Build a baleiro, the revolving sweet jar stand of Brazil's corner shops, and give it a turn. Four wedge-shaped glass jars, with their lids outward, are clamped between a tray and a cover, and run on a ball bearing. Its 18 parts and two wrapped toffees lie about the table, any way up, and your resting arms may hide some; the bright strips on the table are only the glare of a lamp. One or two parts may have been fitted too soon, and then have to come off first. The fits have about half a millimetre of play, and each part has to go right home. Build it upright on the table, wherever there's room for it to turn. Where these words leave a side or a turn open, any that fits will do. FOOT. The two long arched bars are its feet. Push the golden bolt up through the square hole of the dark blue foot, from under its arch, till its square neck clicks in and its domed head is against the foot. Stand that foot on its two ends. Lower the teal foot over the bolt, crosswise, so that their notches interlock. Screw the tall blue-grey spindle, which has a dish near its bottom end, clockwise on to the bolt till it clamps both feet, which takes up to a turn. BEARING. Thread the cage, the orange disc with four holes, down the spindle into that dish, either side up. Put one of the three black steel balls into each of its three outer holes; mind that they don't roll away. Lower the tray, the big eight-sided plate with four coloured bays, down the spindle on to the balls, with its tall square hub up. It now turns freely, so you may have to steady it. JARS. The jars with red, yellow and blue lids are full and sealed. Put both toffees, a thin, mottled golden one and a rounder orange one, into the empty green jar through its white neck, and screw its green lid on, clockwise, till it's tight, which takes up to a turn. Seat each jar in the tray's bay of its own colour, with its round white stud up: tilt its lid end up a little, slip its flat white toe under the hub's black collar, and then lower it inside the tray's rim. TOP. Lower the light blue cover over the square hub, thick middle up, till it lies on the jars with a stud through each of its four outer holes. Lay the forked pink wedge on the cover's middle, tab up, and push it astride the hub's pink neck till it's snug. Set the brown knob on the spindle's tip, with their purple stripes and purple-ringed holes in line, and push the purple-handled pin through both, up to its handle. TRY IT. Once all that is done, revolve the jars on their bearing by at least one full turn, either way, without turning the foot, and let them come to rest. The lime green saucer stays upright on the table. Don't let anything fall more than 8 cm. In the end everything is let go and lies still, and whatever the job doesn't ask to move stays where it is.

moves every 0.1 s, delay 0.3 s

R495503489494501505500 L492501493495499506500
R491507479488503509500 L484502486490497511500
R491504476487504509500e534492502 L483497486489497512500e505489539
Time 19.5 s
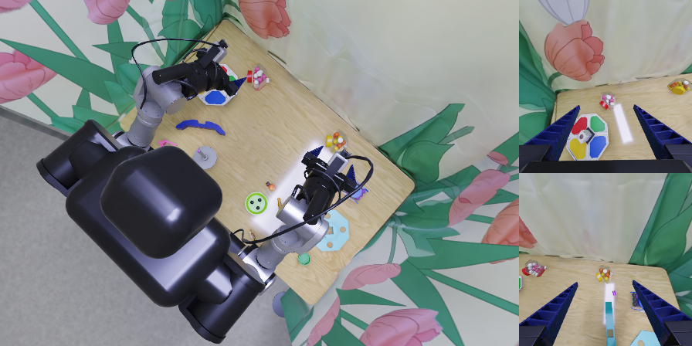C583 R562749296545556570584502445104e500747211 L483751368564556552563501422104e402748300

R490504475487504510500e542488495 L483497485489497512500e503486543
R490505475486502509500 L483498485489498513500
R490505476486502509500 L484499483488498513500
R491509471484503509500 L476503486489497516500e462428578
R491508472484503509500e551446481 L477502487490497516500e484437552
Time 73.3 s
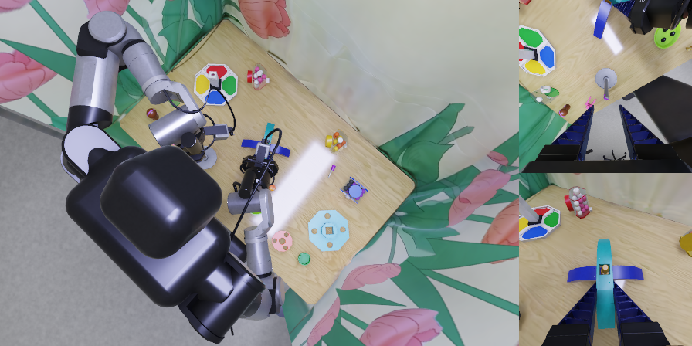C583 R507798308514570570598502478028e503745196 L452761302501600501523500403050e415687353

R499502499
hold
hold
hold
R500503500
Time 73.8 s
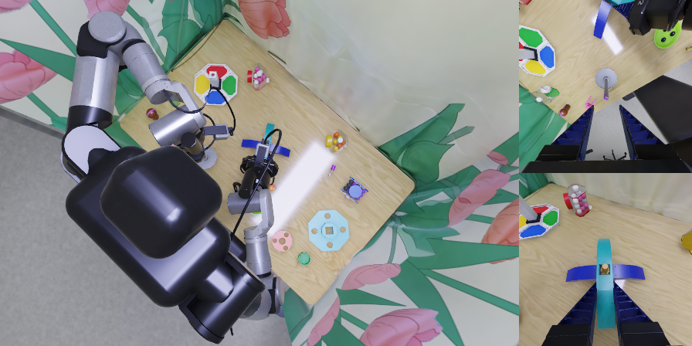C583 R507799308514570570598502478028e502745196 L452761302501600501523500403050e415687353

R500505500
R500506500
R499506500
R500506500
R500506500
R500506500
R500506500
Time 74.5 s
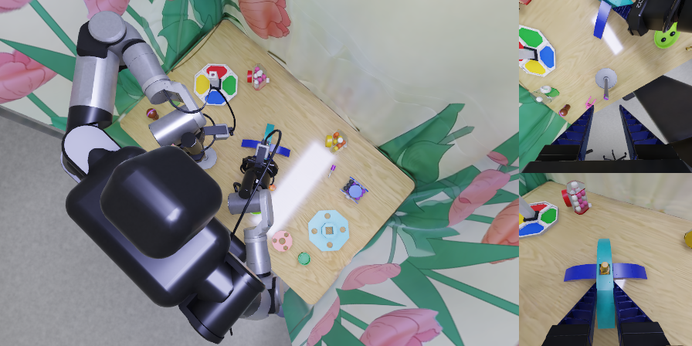C583 R507802309514570570598502478028e502745196 L452761302501600501523500403050e415687353

R499504500
hold
hold
hold
hold
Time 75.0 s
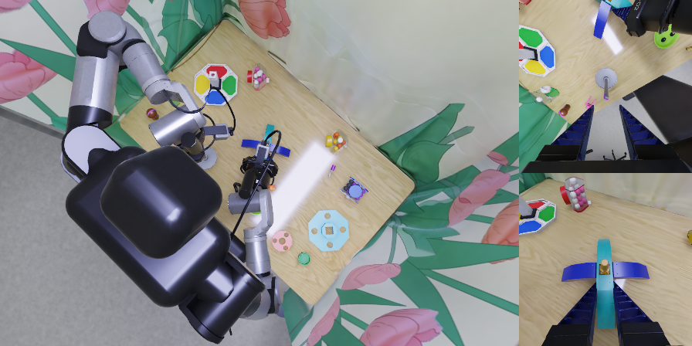C583 R507803309514570570598502478028e502746196 L452761302501600501523500403050e415687353

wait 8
R499502500500500500514 L500500500500500500487
R499502500500500500509 L500500500500500500487
R499501499499500500507 L500500500500500500492
hold
hold
hold
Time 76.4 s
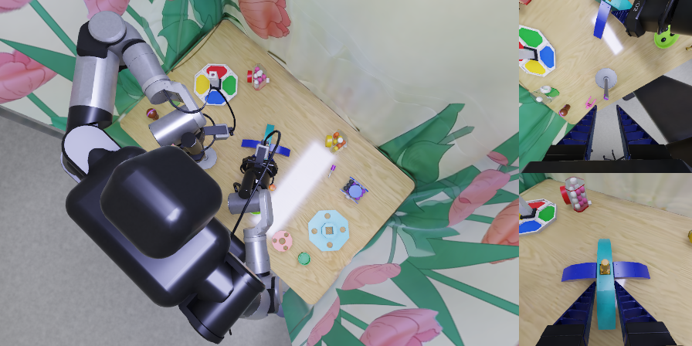C583 R507804309515570570598501478037e501746196 L452761302501600501523500403038e415687353

R498491492 L500510501500499500500
R497484485 L500519501500497500500
R498488486 L498517499
R498490489 L498512499
R498490488 L499510500
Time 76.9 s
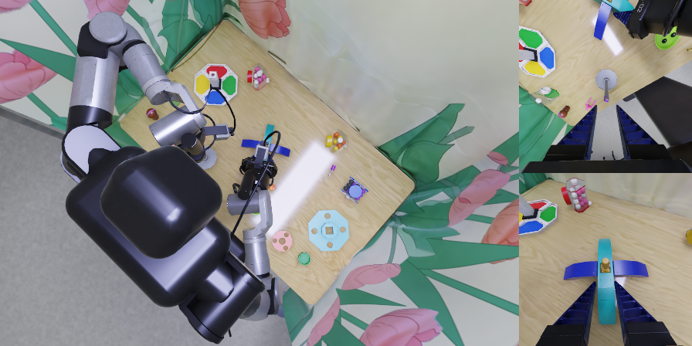C583 R506800305514570570598502478037e501745194 L452765302501600501525501403038e414689353

R498491489 L499509500e500499500
R499493491 L500507500e501497500
R500495492 L500505502
R500497495 L500505502
R501499498 L500506501
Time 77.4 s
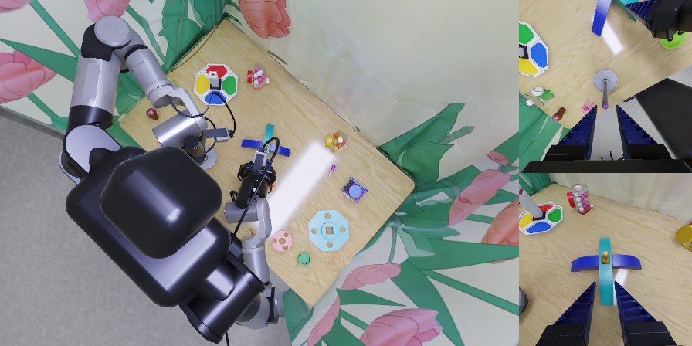C583 R505796301514570570598502478037e501744189 L452769302501600500525500403038e414691353

L500507501
L500507500
L500507501
L499505500
L499503500
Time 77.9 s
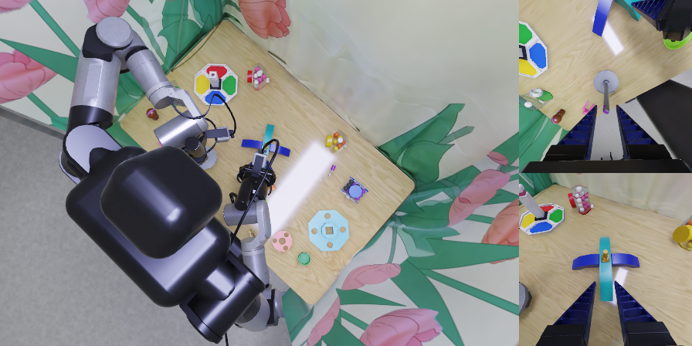C583 R505795300514570570598502478037e501743188 L452771302501600501525500403038e414692353

hold
hold
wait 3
R500500500500500500517 L500500501500499501462
R500500500500500500517 L500500501500500500462
R500500500500500500511 L500500500500500500476
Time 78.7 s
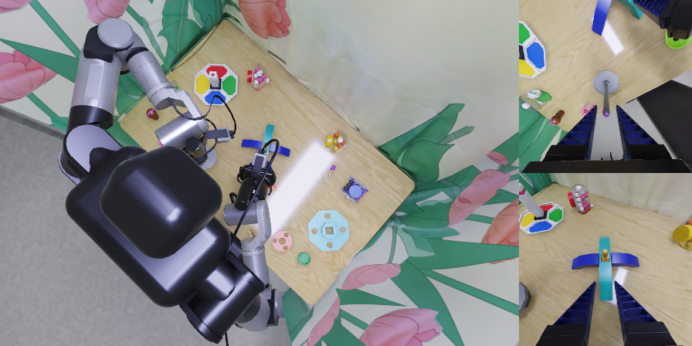C583 R505795300514570570598501478040e501743188 L452773302500600500526500403031e414693353

L500500500500500500489
L500500500500500500488
L500500500500500500488
hold
R500508498502500500500 L500486500
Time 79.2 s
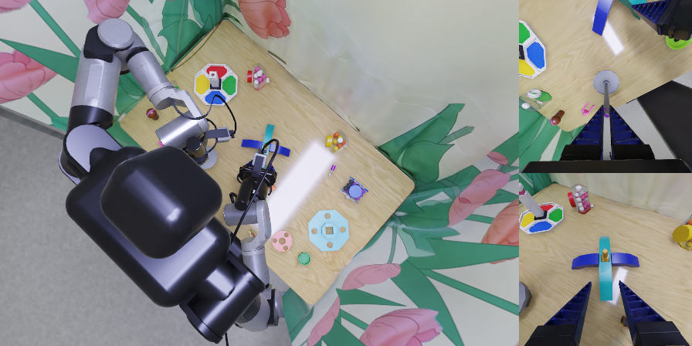C583 R505795300514570570598502479053e500743187 L451772302500600500526500403012e415691353

R500516497504500500500 L501471500
R499521494503501500500 L516468504
R498519495502500500500 L526473506
R498513497 L523482505
R499510498 L526488506500499499490
R499510499 L531491507
R499511499 L537491508501498499490
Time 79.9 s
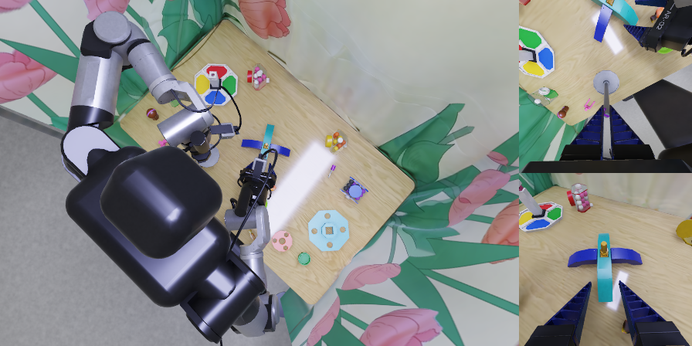C583 R505802299515566573598502479053e499742184 L457761303500600500526500403012e419686353

R498507499 L536491507e523489494
R498503499 L536490507e523487493
R498501500 L535490508500498500490
R498501500 L535491507
R498501500 L536491508
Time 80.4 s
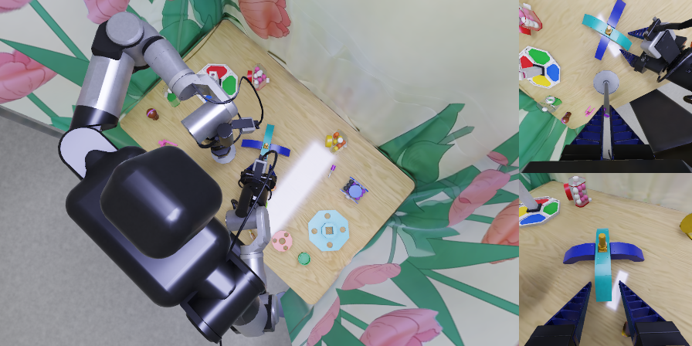C583 R505805299515566573598502479053e499742184 L474756306500600500527500404012e429683350

L536490508501498499490
L536490508
L534490507e520488488
L529491506e517487489
L522494506
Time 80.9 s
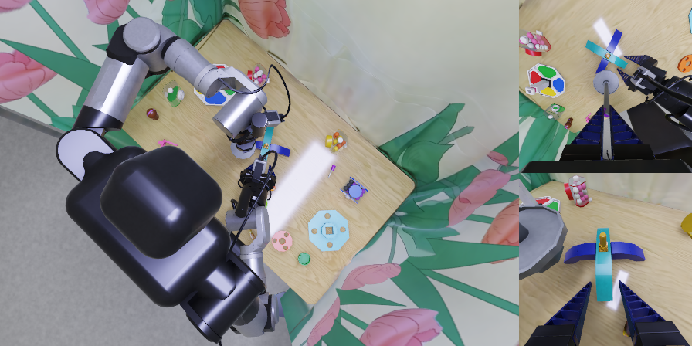C583 R505805299515566573598502479053e498742184 L491753309500600500528501404012e440680345

L518498504500498500490
L515501503
L513501503
L511501503
L509500503e505492496
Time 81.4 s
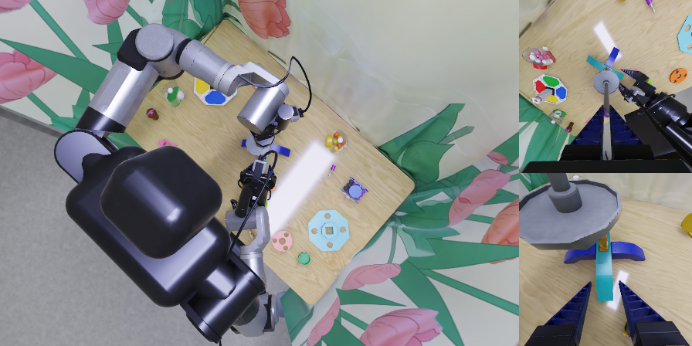C583 R505805299515566573598502479053e498742184 L503751311500600500530500405012e448677340

L507500503e503491497
L507500503
L507500502
L507500502
L506500502
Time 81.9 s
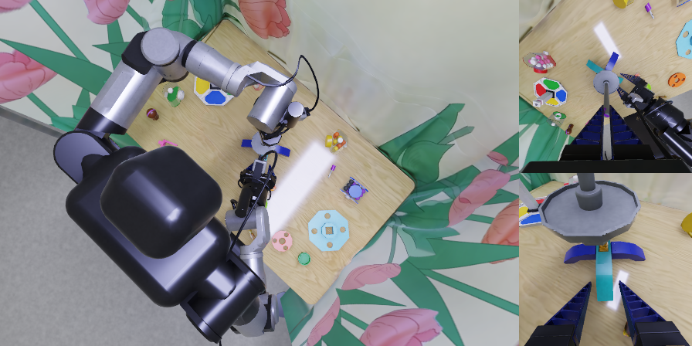C583 R505805299515566573598502479053e498742184 L506751312499600500530500405012e450676338

L504500501500477499490
L502499501501454499490
L500499502500447500490
L500499500500448500490
L500499500500448500490
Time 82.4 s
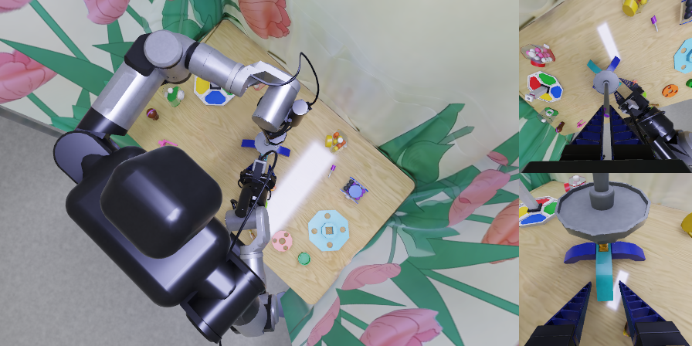C583 R505805299515566573598502479053e498742184 L508752312500600501561500421012e451676338

L500500500500449500490
L500500501500449500490
L500500500500448500490e495507505
L500499500501448499490e495508504
L500499498500449499490
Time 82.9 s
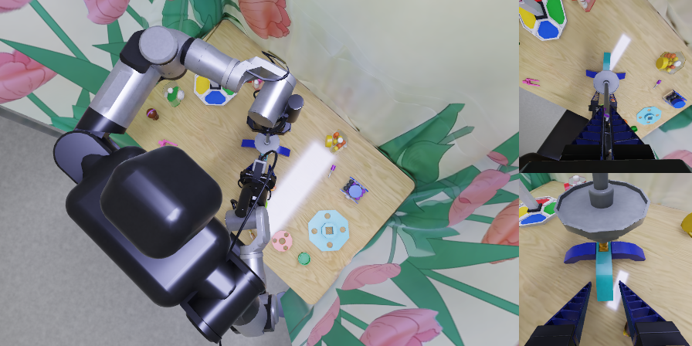C583 R505805299515566573598502479053e498742184 L509752313499600500598501518012e448676340

L501499499500449499490
L501499500500448500490
L500499501500448500490
L501498501501449499490e500506500
L501499501501449499490e501508499
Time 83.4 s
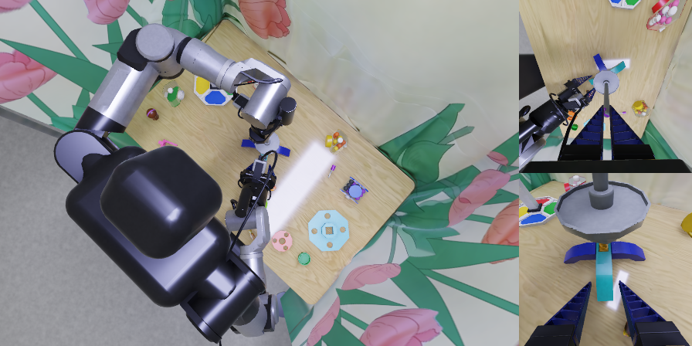C583 R505805299515566573598502479053e498742184 L508752313499600500547501588012e447677341

L500500497499448500490
L501499499500471500490
L502498500501494500490
L501498502
L501499501
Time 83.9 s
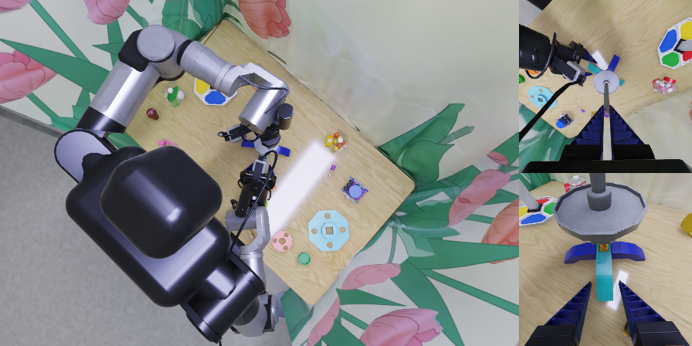C583 R505805299515566573598502479053e498742184 L507752313499600499465501594012e447678341

hold
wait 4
R500500500501500500460 L500502501
R500500500501500500460 L499505502
R500500499500500499460 L498507502
R501500500500500499473 L498508501
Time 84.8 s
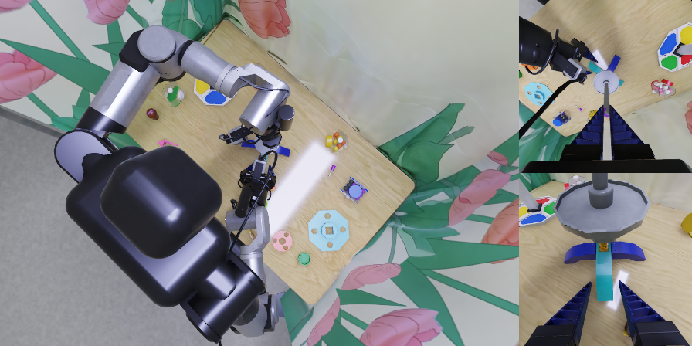C583 R505805299515566574598502479035e498742184 L508752314499600500465500594012e447679341

R500500500500500500472 L499507500
R500500500500500500472 L499506499
L499506499
L499506498
L499506498
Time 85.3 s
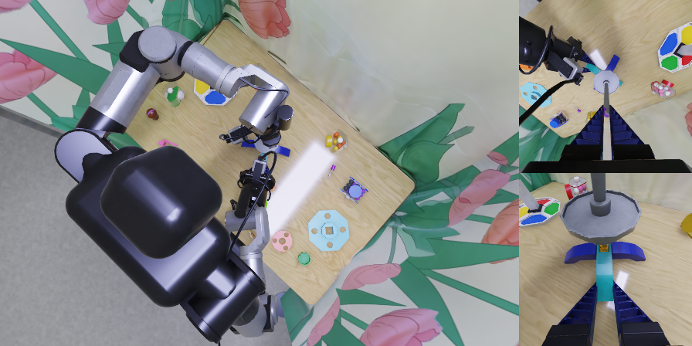C583 R505805299515566574598502479028e498742184 L507754315499600500465499594012e447680341

L500506498
L500504499
L500502499
hold
hold
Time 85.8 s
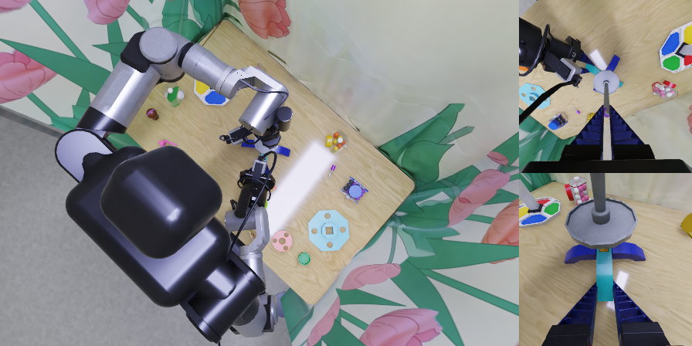C583 R505805299515566574598502479028e498742184 L507757314499600500465499594012e447681341

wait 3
L500503500
L500505500
L499506499
L500506499
L500506499
L500506500
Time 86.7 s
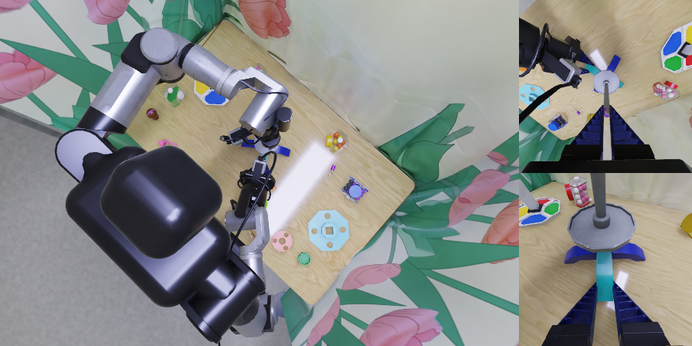C583 R505805299515566574598502479028e498742184 L507758314499600500465500594012e447682341

L500506500
L500506500
L500504500
hold
hold
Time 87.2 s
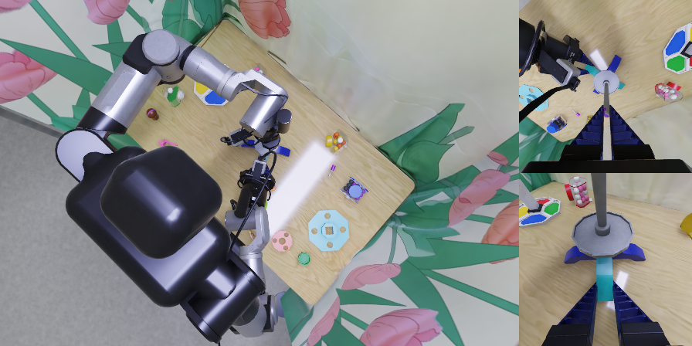C583 R505805299515566574598502479028e498742184 L507761314499600500465500594012e447683341

hold
L499501501500522500490
L499502501500544500490
L499502501500550500490
L499502501500551500490
L499501501500550500490e499510500
L499501501500550501490e500512499
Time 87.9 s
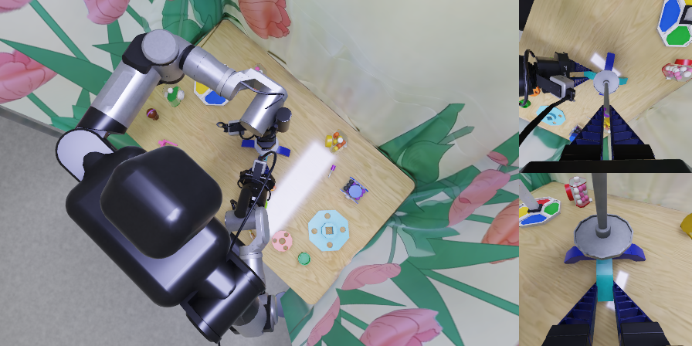C583 R505805299515566574598502479028e498742184 L508762314500600500518500598012e446684341

L500502501500550501490
L500501501500550500490
L499501501500550500490
L499501501500550501490
L500501501500550501490
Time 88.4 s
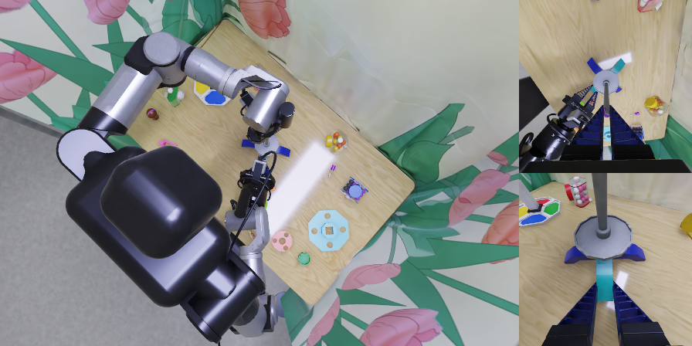C583 R505805299515566574598502479028e498742184 L508762313500600500591500541012e447686340

L500501501500550500490e505505496
L499501501500550500490e504505496
L499501501500550500490
L500501501501551500490
L500501501501551500490
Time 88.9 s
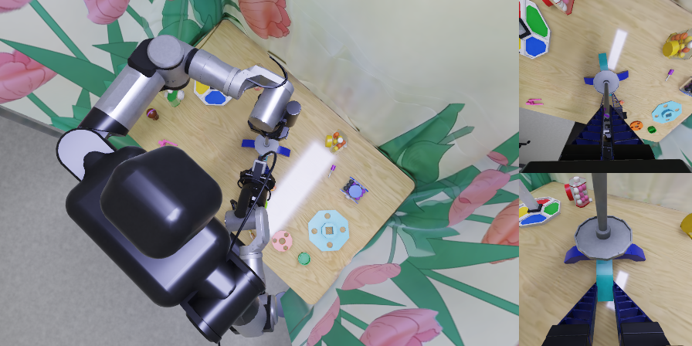C583 R505805299515566574598502479028e498742184 L508762313500600500586500448012e449687339

L500501501500550500490
L500501501500550500490
L500501500501551500490
L500501500501551500490
L500501500501551500490
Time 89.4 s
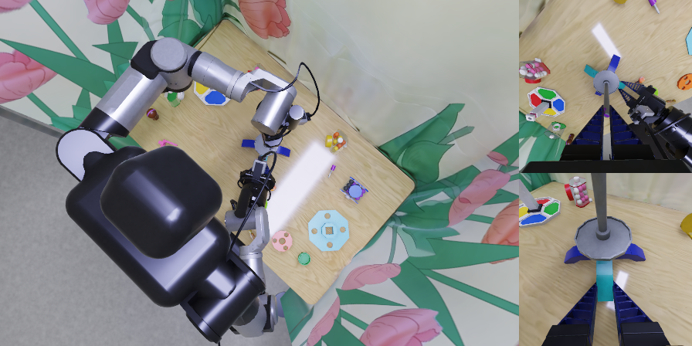C583 R505805299515566574598502479028e498742184 L507763313500600499506499400012e451686338

L500501500500551500490
L500501500500551500490
L500501500500551500490
L499501500501551500490e496505503
L499501500501551500490e495505504
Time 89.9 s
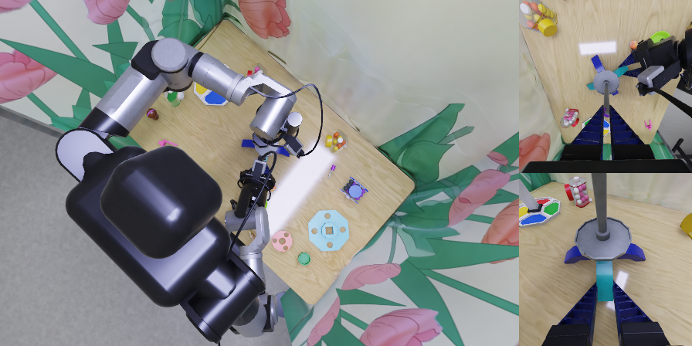C583 R505805299515566574598502479028e498742184 L507763313500600499421500438012e451686337

L499501500500529500490
L499501500500507500490
hold
hold
L500501500500504500490
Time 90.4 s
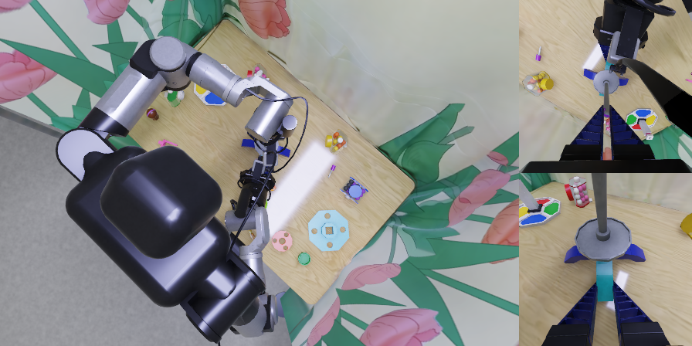C583 R505805299515566574598502479028e498742184 L507763314500600500400500498012e450686338

L500501500500508500490
L499501500500509500490
L499501500500509500490
L499501500500506500490
hold
hold
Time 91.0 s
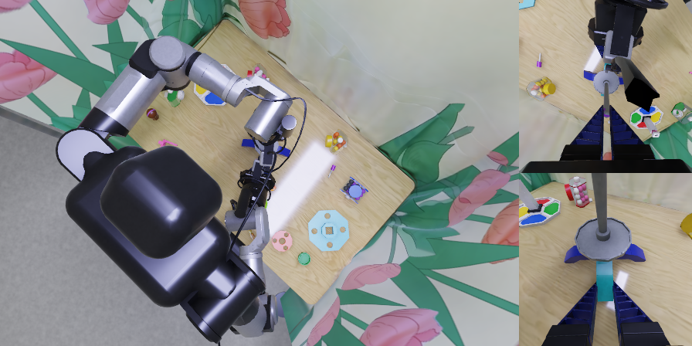C583 R505805299515566574598502479028e498742184 L507763314500600500401500510012e450686338

hold
R500500500500500500540 L500500500500500500540
R500500500500500500540 L500500500500500500540
R500500500500500500540 L500500500500500500532
R501500500500500500540 L500500500500500500513
R501500500500500500531
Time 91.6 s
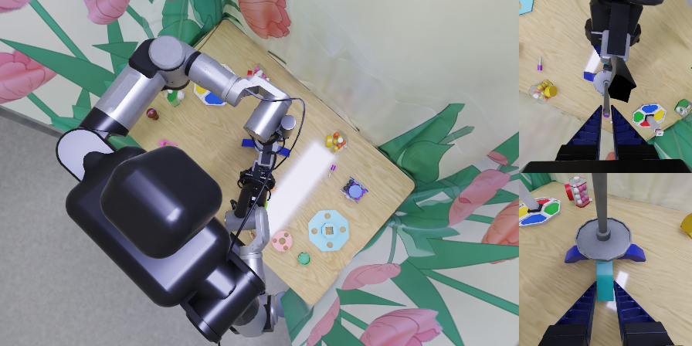C583 R505805299515566574598502479053e498742184 L507763314500600500401500512039e449686339

R501500500500501500518
R501500500500501500505
hold
hold
hold
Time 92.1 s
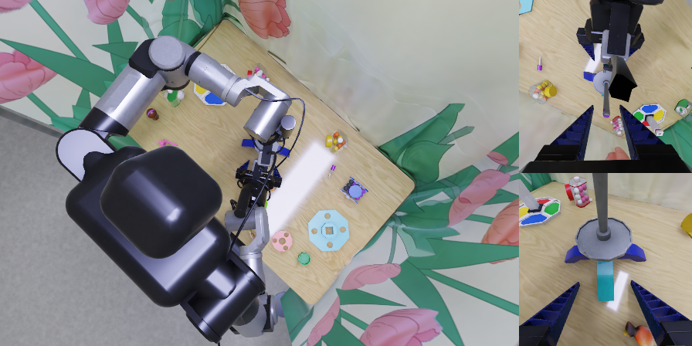C583 R505805299515566574598502478098e498741182 L507764314500600500401500512051e449685339

R498487485 L500485500500492500500
R494474470 L500471500500484500500
R499478466493501503500 L500468503500481499500
R506488468486503506500 L496474506500481499500
R513491474484504506500 L488490516500482500500
R513493477485504506500 L482504524500483500500
R510495487491502503500 L485509518500488500500e484497511
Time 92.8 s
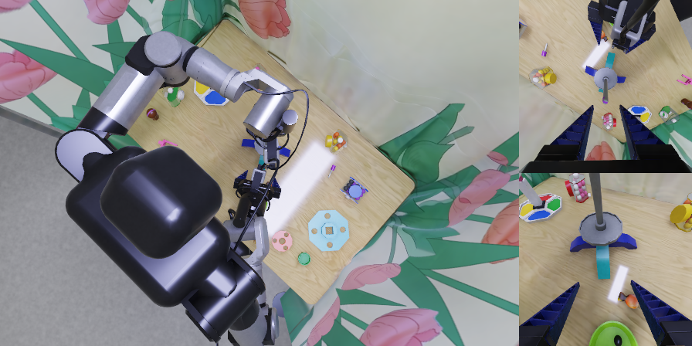C583 R504799285513575565597504475098e500739177 L505753315500600500401500486051e448682340

R509496486491502504500 L485509517500489500500e484497510
R509498479486503506500 L482509522500485500500
R511496487490502503500 L485509518500488501500
R510496487491503503500 L485509517500489501500
R510497479487504506500 L482510522500485500500
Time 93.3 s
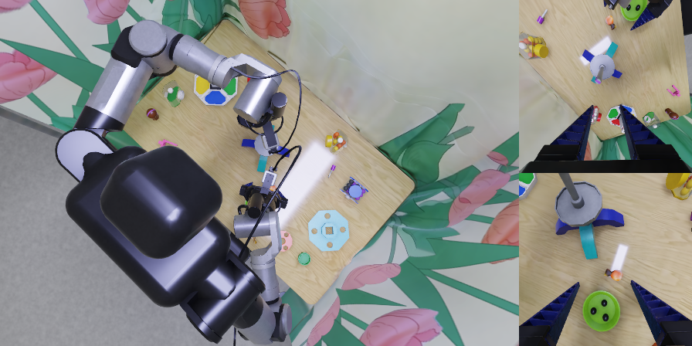C583 R509798273508590544595507468098e508738181 L498756326501600500408501460051e440680345

R509497486490503504500 L485509519500488500500
R510497486490503504500 L485509517500488500500
R509498479486503506500 L482510522500485500500
R511498486490503503500e524491510 L485509519500489501500
R510498486490503504500e528487509 L486509517500488500500
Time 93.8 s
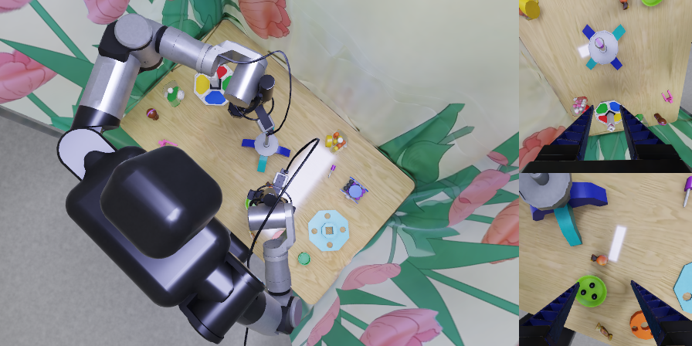C583 R512797265501597525592509462098e515738188 L490760335501600500419500441051e430682350

R510499478486502506500 L482511523500484500500
R511499484490502503500 L484509519500488500500
R510498484489503504500 L485509518500488500500
R510498477485504506500e529481510 L482510524500484500500
R511499484490503503500e527480507 L485508519500488500500
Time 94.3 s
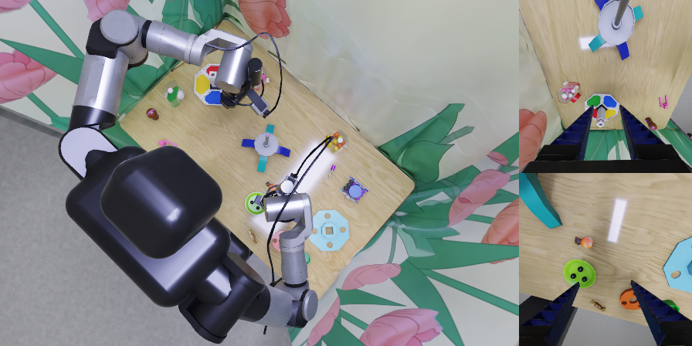C583 R517796254492600502589508456098e526733194 L481765346500600500437500423051e421684352

R510499484490502503500 L485509519500488500500e486508502
R509498478486503506500 L482511523500484500500e484509501
R510499483489503504500e520481509 L485508519500487501500
R510499482488503504500e518483509 L487507519500488500500
R510498477485503506500 L483510524500484499500
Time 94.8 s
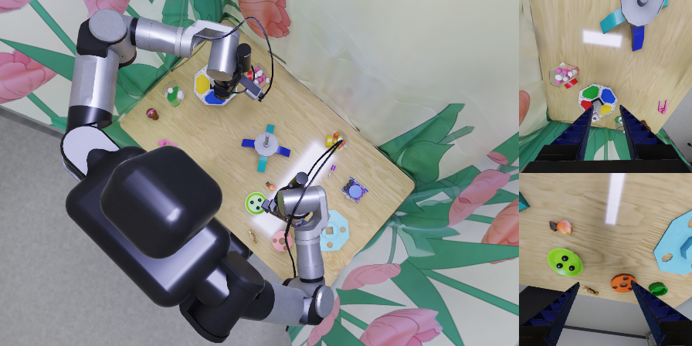C583 R521795245483597483586506450098e535728198 L474770355500600500455500410051e414685354

R510499483489502503500 L484508520500487500500
R506504484491502503500 L487507517500489500500
R503508481490502504500e509489506 L487508518500487500500
R504508480490502503500e509488506 L484508520500487500500
R504505489495501501500 L492505510499493500500
